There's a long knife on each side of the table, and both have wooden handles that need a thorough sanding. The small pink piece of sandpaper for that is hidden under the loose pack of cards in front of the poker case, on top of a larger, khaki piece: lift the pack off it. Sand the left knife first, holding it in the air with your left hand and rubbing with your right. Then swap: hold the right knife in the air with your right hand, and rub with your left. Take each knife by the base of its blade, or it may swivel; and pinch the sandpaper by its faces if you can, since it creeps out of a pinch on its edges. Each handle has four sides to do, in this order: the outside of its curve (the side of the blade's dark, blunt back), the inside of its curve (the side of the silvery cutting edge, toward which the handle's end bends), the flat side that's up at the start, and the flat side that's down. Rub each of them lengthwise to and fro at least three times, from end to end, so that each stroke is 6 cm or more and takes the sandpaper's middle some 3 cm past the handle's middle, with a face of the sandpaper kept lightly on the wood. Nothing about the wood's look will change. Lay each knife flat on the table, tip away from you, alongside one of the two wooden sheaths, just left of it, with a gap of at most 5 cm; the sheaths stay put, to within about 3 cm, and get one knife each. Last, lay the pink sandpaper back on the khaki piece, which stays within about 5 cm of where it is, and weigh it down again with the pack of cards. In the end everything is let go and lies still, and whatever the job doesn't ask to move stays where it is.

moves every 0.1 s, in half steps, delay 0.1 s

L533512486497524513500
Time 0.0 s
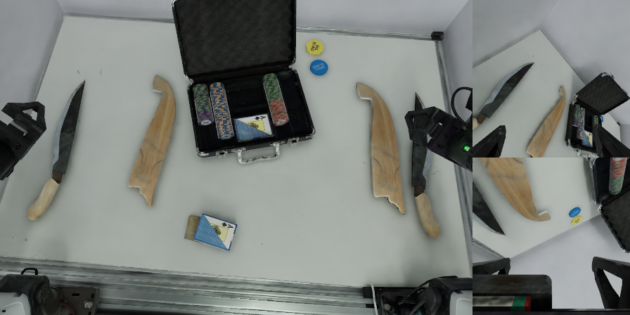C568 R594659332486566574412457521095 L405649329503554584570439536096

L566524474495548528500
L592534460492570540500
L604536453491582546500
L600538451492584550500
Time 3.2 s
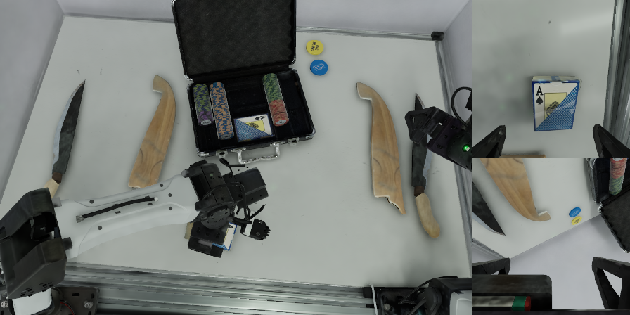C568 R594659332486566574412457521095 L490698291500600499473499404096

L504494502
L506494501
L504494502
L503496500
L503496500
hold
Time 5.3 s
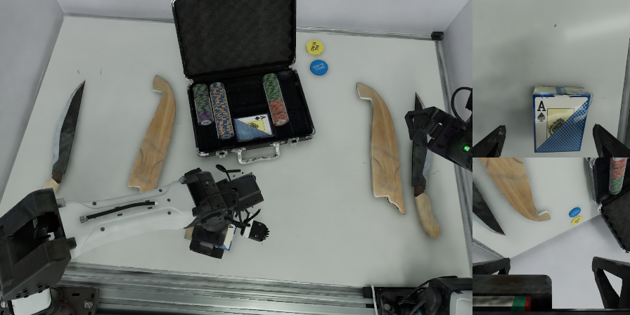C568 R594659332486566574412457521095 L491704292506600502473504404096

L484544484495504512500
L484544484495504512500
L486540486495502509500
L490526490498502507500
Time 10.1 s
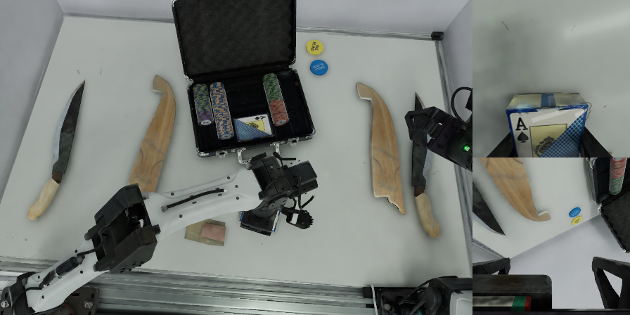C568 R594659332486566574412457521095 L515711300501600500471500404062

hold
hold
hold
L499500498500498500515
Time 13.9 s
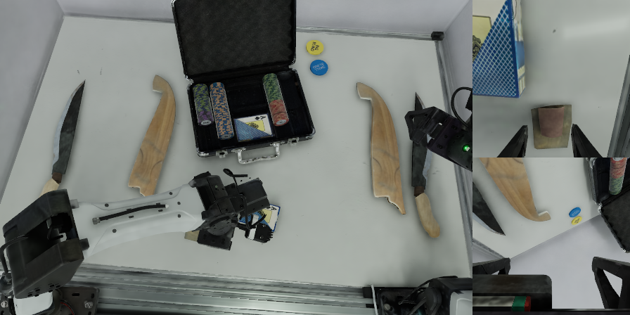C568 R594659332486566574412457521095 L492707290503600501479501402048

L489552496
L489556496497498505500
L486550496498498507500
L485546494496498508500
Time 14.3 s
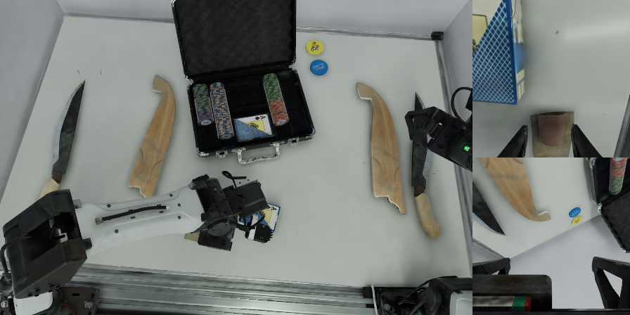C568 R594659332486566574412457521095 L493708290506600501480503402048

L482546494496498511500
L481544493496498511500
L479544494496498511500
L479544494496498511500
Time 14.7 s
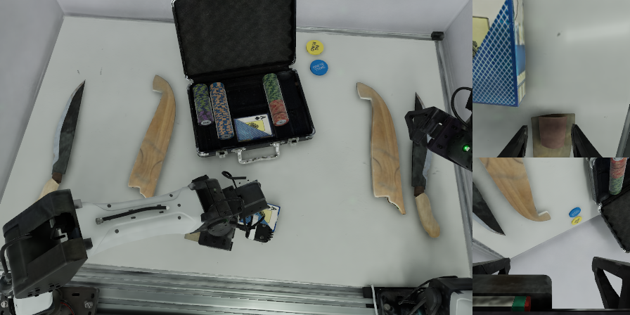C568 R594659332486566574412457521095 L493709290506600502480503402048

L479540494496500511500
L486526496496500508500
L493512498
L493512498
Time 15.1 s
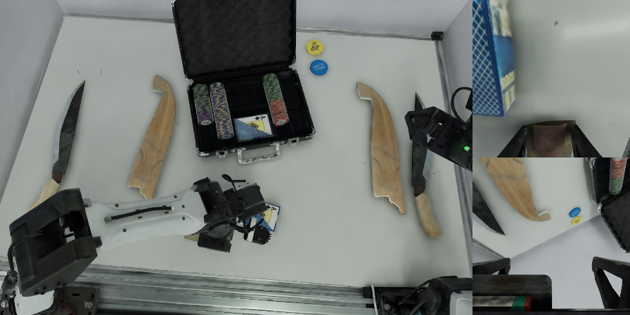C568 R594659332486566574412457521095 L492712290503600500480501402048

R478504511504496502460 L493512498498500504479
R457506523508492501460 L493512498498500504479
R436510532513488503460 L492512499498500504485
R428510539515488506479 L493512501
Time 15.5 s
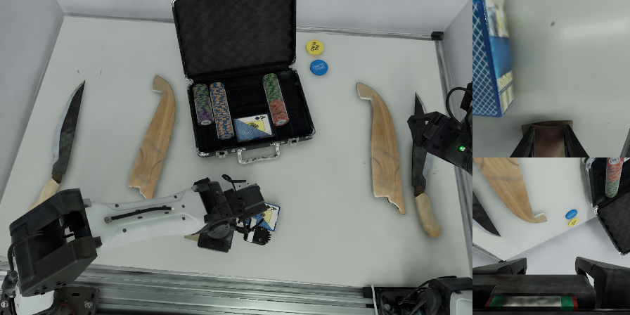C568 R589660333481565573411457516051 L492712289503600500480500402032

R432504540518492506485 L493512501
R432498540521494506500 L493510501
R430494537522494508500 L495460504501498502506
R429494533523494509500 L498408504
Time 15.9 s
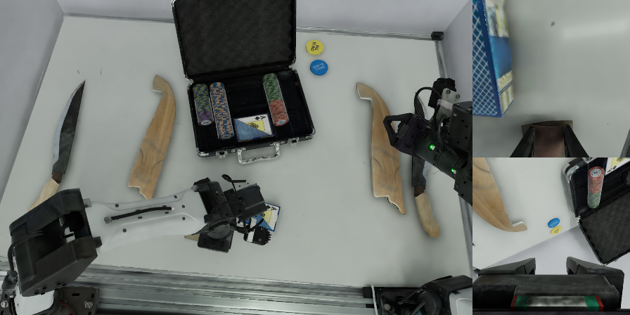C568 R577663336474561575411454507036 L492712289503600500480500402032

R429494527522496511500 L502378512495476491500
R427492524523496512500 L509352521490454482500
R426490520521496513500 L510368528487430472500
R425490516521496513500 L508386532480416467500
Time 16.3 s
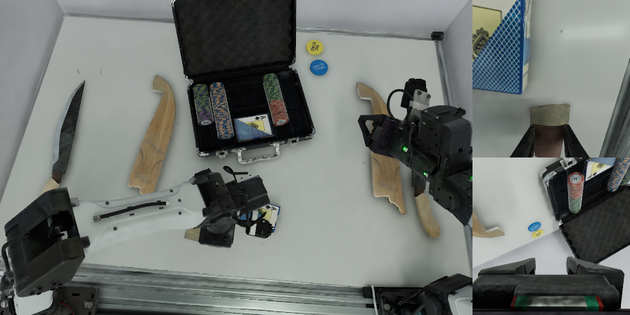C568 R565666338467556576413451498036 L492701292505600497495498400032

R426488512520496515500 L511408529478410464500
R425488507521494516500 L516420528475406464500
R426488502520494517500 L520424527475406461500
R427490496518494519500 L523424528477404459500
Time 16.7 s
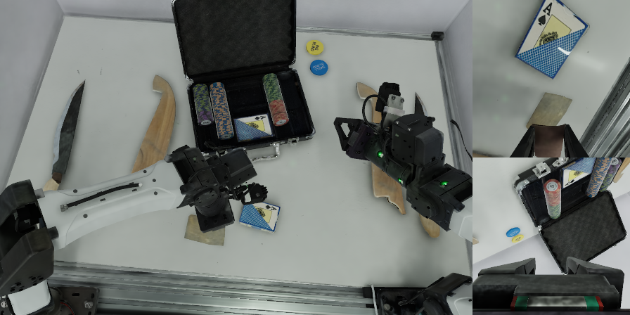C568 R554667337459549577416448489036 L492695296518598493537486408032

R426488492518494519500 L526422531480404457500
R427486487517496520500 L529418535480404454500
R430486485517496520500 L532418539480402454500
R431486482515496521500 L532416541480402454500
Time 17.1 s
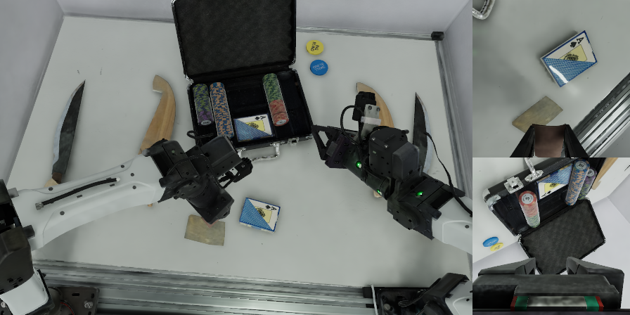C568 R542668334451543576420443481036 L493691300532595495571472436032

R434486477516496523500 L531416544480402454500
R434486474515494524500 L531416544483402454500
R438484469515494524500 L530414548483402454500
R436480467513494525500 L526414551485400453500
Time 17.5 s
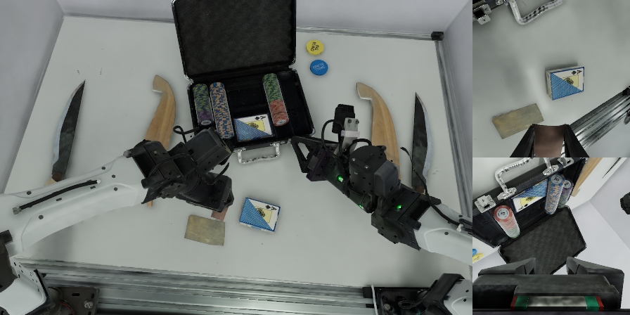C568 R531670328444537574425439473036 L495687303545589503587457477032

R440480462512494527500 L525412555486400455500
R441480460510494525500 L522412557487398456500
R446482457509494526500 L522410557487398456500
R449482454509494526500 L517412556487398456500
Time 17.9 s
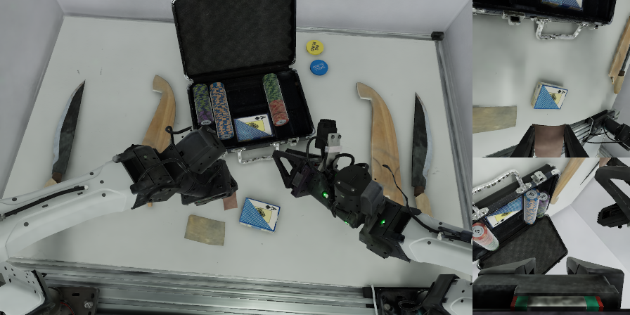C568 R521670321436530571433434466036 L497682309550584518582447522032

R452482449507494528500 L516412551487398456500
R455482446506494529500 L515412550490400456500
R457480445506494529500 L513418538496426464500
R457478445504494530500 L511420532504452471500
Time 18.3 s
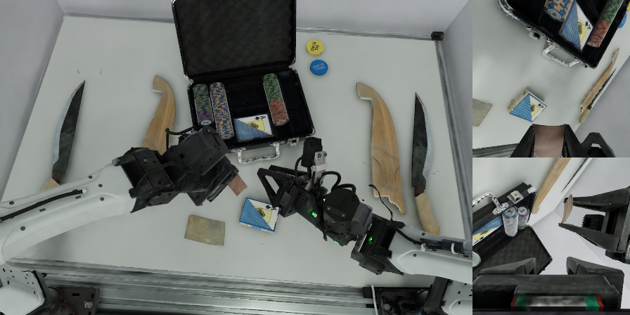C568 R514671311429523566441429461036 L498680314547582533558444559032

R473478465505498525500 L512422527508474475500
R487476485504502520500 L515422521511486478500
R501478502504506515500 L517422520515492480500
R501480504502506512500 L517424520515494480500
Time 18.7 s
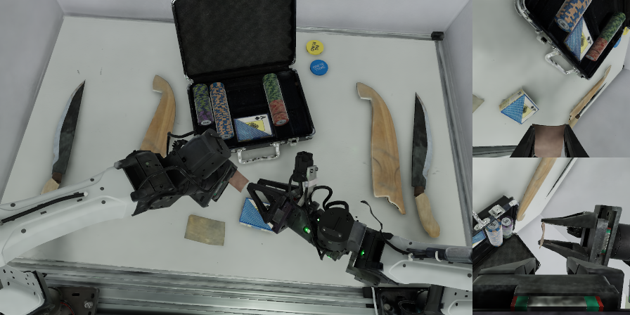C568 R510670306425517564447426458036 L498679315546581536550443566032

R503488503502504509500 L514430517514496483500
R501492502501504507500 L509448511511498488500
R501494502 L504474505506500495500
hold
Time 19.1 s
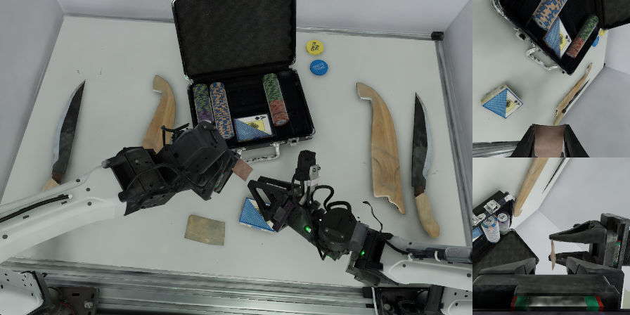C568 R510668307426514566449425459036 L500669317552574542543435562032

L499514496
L499514496
L499514496
L499514498
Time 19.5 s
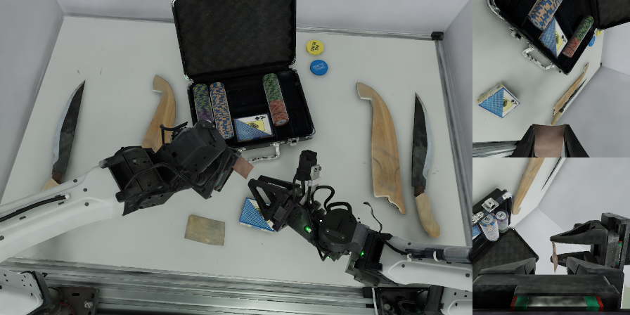C568 R510668307426513566450424459036 L500669317552574543543434562032

L499514498
L499514498
L499512498
L499512498
L499512498
L497512497
L497510497
L497506497
L499504498
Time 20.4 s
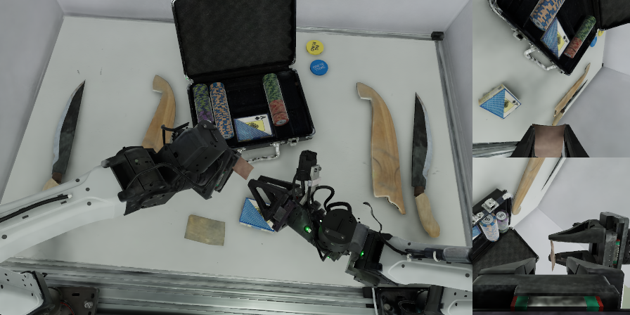C568 R510668307426513566450424459036 L500670317551575542543435563032

L499504498
L499504498
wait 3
R497500503497508497500
R494500508495516494500
R484502521495516494500
R474496537497514497500
R473492543498510501500
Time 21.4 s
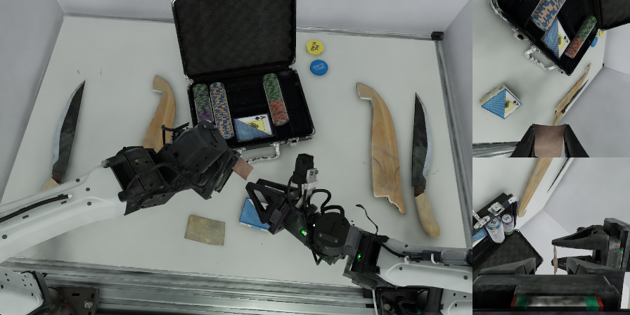C568 R508670307429518568445425462036 L500670317551575542544435563032

R478492539500508503500
R487484531501506504500
R492478528502506506500
R495474522502504506500
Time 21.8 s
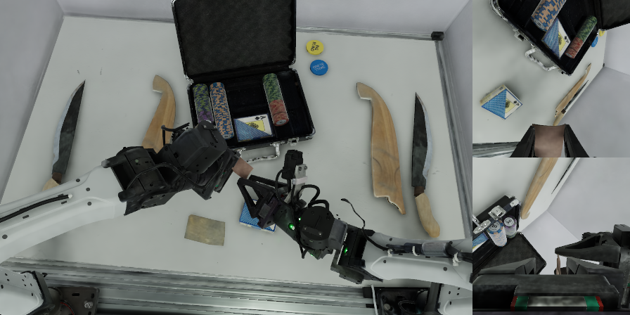C568 R505672309430520569443426464036 L500670317551575542544436563032

R495474519502504506500
R494474518502504506500
R494476518502504506500
R497480515502502506500
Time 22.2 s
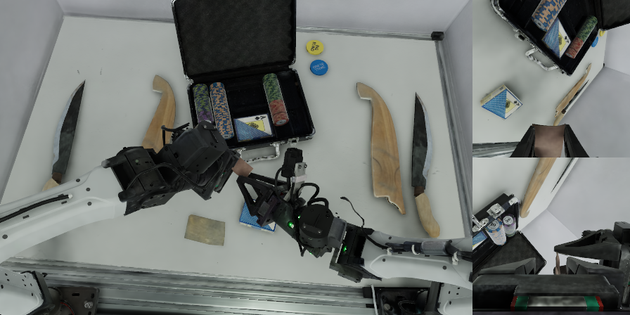C568 R505670311430518570444425464036 L500670317551575542544436563032

R499490508
hold
hold
hold
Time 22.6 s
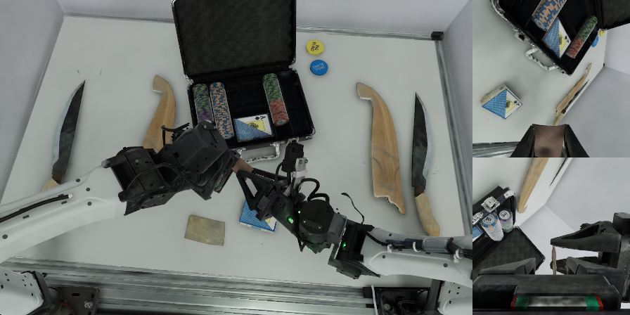C568 R505669312431517570445425464036 L500670317551575542544436563032

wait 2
R499498498500500500464
R499498498500500500464
R499498498500500500481
hold
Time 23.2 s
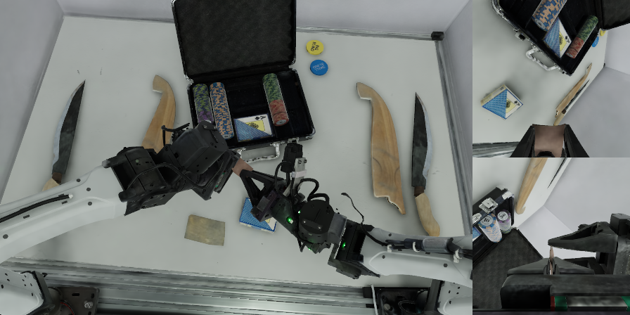C568 R504669312430517570445425463004 L500671317551576542544436563032

hold
hold
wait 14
L500498500499500498540
L500498500499500498540
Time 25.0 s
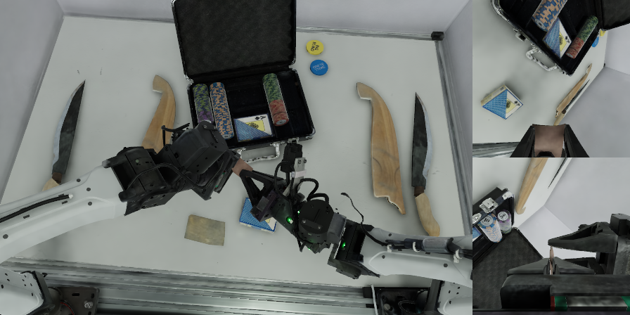C568 R505669312431517571444425464004 L500671317551576542544436563043

L500496500500500500528
R495496497
R493494495503494503497 L465462482503500503500
R492494494504494502497 L429430465502502506500
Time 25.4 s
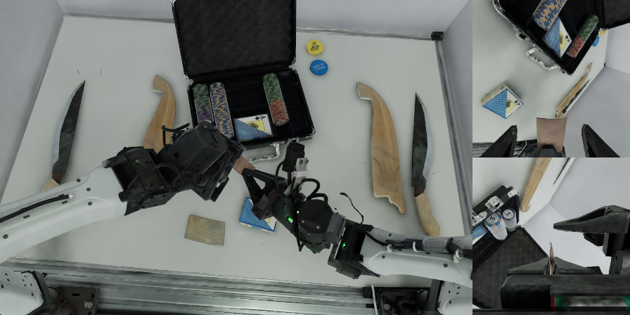C568 R505670313433518572443425466004 L500671317551576541544436563071

R492494494503494503497 L377436474506508526500
R493494495503494503497 L339454490510516541500
R491480486530484480497 L315504518510520559500
R487468475555472457497 L305552534506524573500
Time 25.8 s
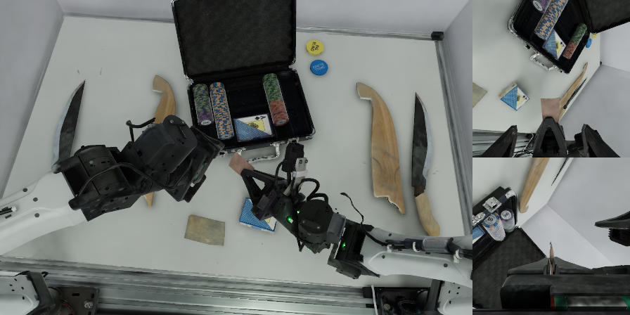C568 R505669312431517570444425464004 L482659316546577544552436557071

R485456466581464438497 L308570532498532577500
R488446461596460431497 L313566528493538573500
R491440458606460428497 L315550524490542566500
R494444455612462428497 L319544520484546560500
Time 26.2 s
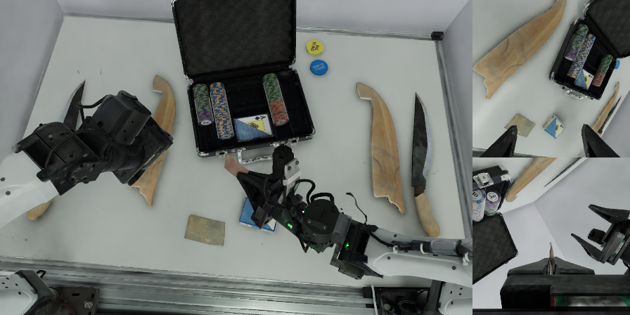C568 R502662308424512563438462432004 L455668324522589540575459551071

R497452453615464428497 L322542517479550553500
R498460450618466429497 L325544515473552549500
R501464448620468432497 L331548515466554541500
R501466448623470435497 L335552517461556535500
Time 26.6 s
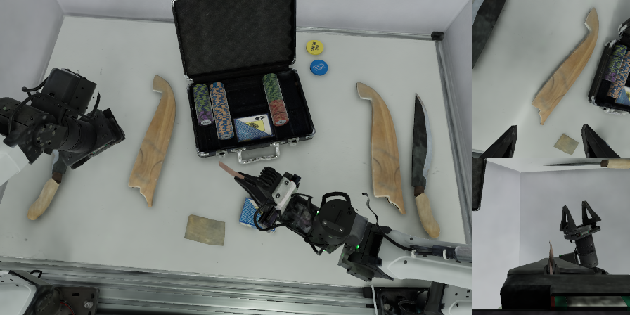C568 R501653303416504554448522417004 L427674330506596529590482541071

R502472443624474436497 L342544522462558523500
R502472443626476439497 L343536524463558515500
R507474442627478444497 L363560520466554510500
R507476440628478448497 L383586516468550506500
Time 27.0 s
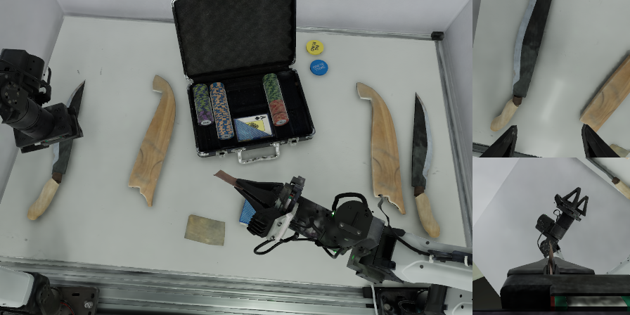C568 R501645297410497544469575442004 L401682337500599513597497524071

R507480437630480450497 L430626501474540503500
R507482437631482454497 L466648500484528500500
R505496452596488465497 L489608499494518499500
R503510466559492474497 L496562501500510500500
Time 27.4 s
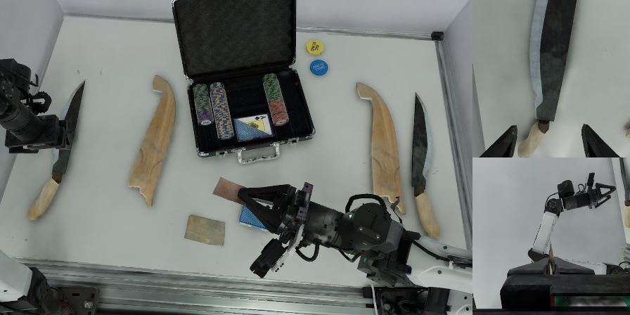C568 R502638291406490532488599494004 L393703335500600499600500509071

R501524479529494481497 L495516512506504501500
R500528484513496487497 L495502507
R501526486504496489497 L496502495
R502524490501498492497 L495502488
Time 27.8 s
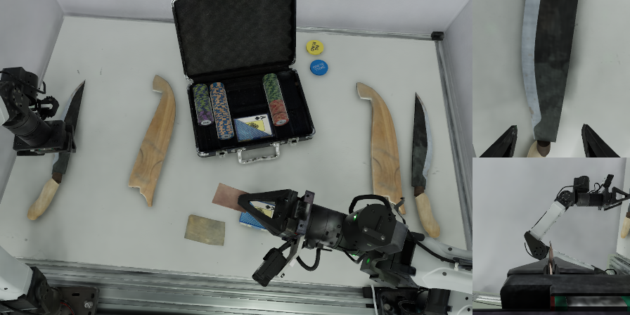C568 R502638289405491530493600506004 L393704338500600504600500507071

R502520490499498493497 L497502487
R502510493 L497500490
R502502496 L497500490
L496498493
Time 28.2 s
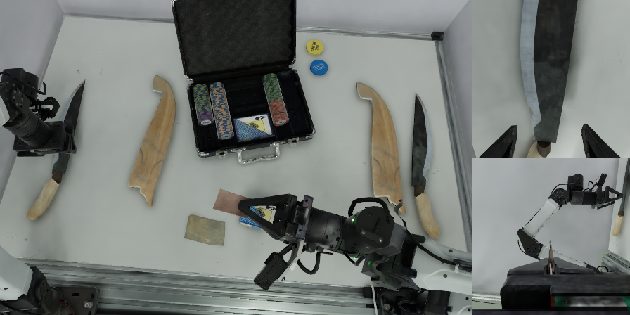C568 R502641288404494529496600507004 L392705338500600503600500507071

L496498493
L501498494
hold
hold
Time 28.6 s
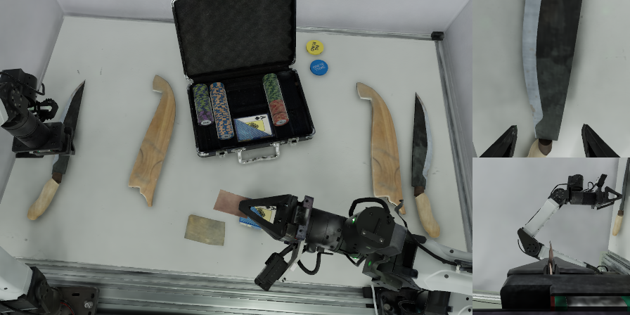C568 R503641288404494529496600506004 L392705337500600501600500508071

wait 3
L497520500
L493540498500498500500
L493548498
L492546506
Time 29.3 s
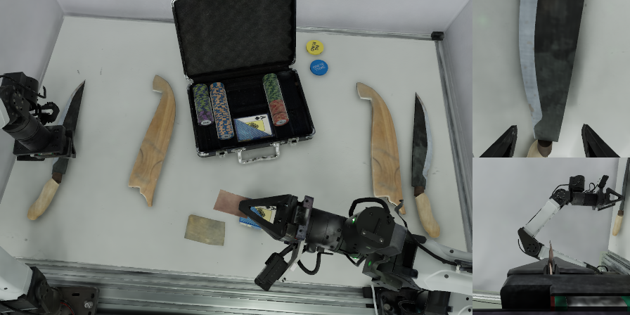C568 R503641288404494529496600506004 L392707335500600500600500508071

L493540511
L495534512
L495526509
L495520509
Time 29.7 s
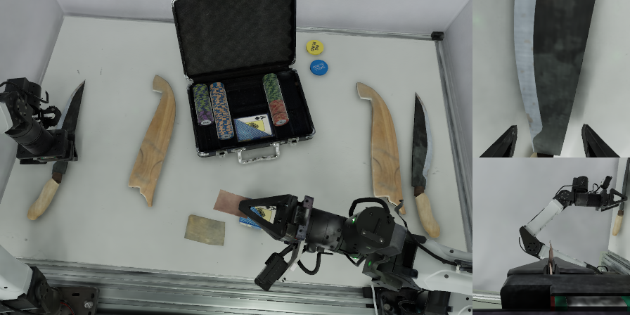C568 R503641288404494529496600506004 L392710335500600501600500508071

L495520507
L495520504
L495520504
L496516501
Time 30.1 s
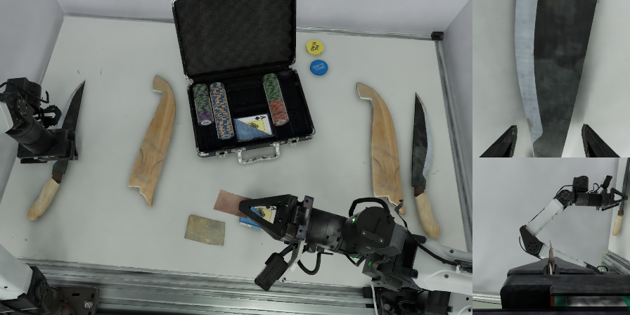C568 R503641288404494529496600506004 L391712336500600502600500508071

L498510501
hold
hold
hold
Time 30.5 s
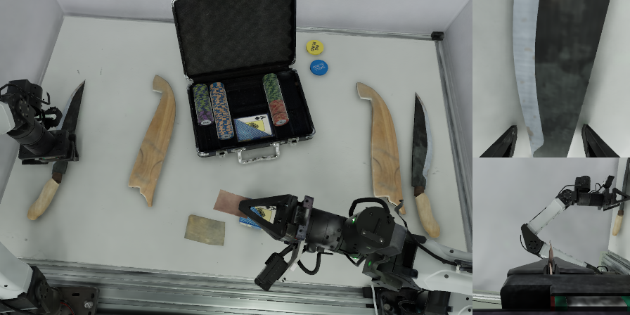C568 R503641288404494529496600506004 L391713336500600501600500509071

hold
hold
L502498499500500500460
L500498497500500500460
L500498497500500500470
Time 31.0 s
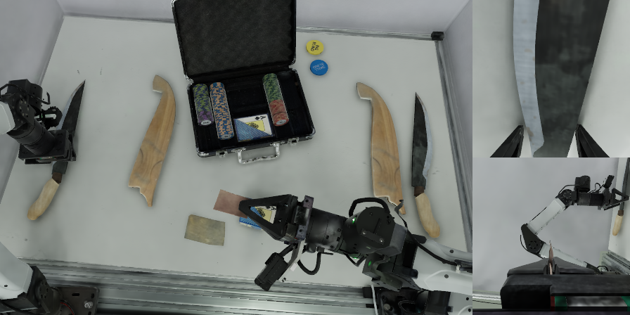C568 R503641288404494529496600506004 L391713336501600502600499509042

L499498498500500500486
L499498498500500500486
L500498497500500500486
L500480497
L499464498
L502416477510500500490
L504368458520500499490
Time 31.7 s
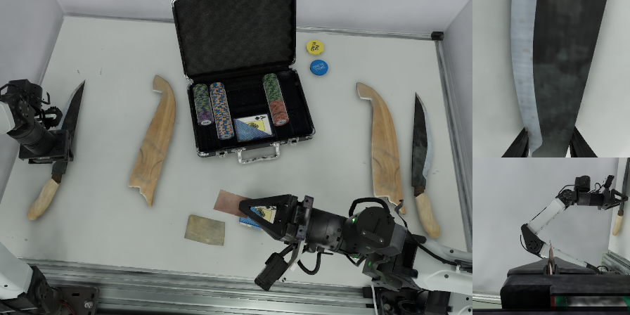C568 R503641288404494529496600506004 L391713336501600501600499509042

L509326451534500498490
L509300467550498498490
L528298500567494486490
L547308516575492477490
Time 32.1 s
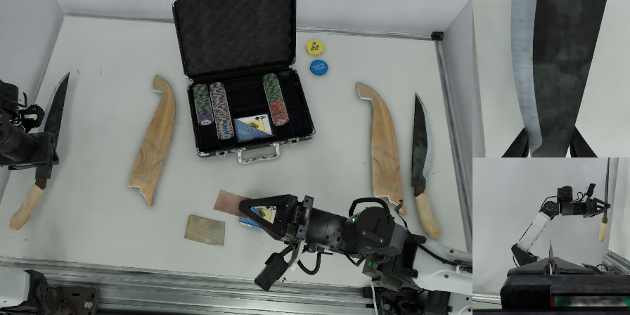C568 R503641288404494529496600506004 L392688327500598518600498509042

L588336518570488455490
L622354521566486438490
L653366524559490420490
L673368531554494409490
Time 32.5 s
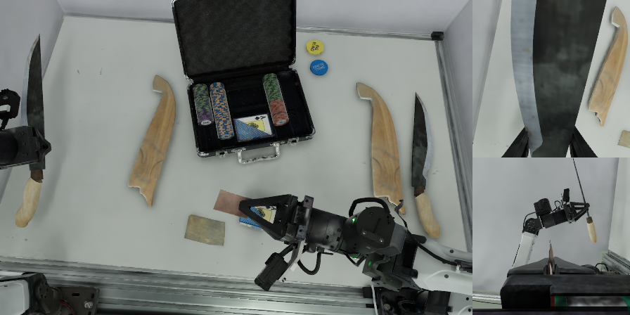C568 R503641288404494529496600506004 L404670325516589542596477512042

L680358535551500398490
L681346537549506392490
L686342530542516390490
L688338523538526388490
